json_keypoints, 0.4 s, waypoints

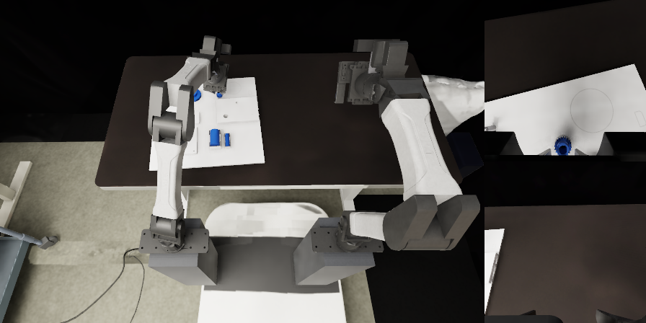R 335 -250 237, 77 1 -64, 0 -100 -1, 72. L 537 139 36, 55 -11 -83, -20 -98 0, 28. Camera -192 38 848, 47 1 -88, 0 -100 -2
{"right": {"points": [243.5, -251.2, 313.9, 335.3, -203.8, 237.3, 335.4, -296.2, 236.0]}, "left": {"points": [471.5, 153.0, 135.3, 532.1, 115.7, 35.7, 541.7, 163.2, 35.5]}}

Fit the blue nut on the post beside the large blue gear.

{"right": {"points": [243.5, -251.1, 313.7, 335.2, -203.5, 237.0, 335.4, -296.1, 235.8]}, "left": {"points": [473.7, 152.2, 130.7, 536.4, 115.1, 32.2, 545.7, 163.4, 32.3]}}
